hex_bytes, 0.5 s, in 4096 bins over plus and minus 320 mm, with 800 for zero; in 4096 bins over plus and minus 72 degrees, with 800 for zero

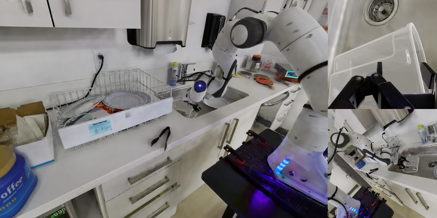R 247 579 1027, 9 76 65, 64 46 -62, 60. Camera 532, 3 51 86, 100 -7 0

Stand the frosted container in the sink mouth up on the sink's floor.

8018027FA800800800512
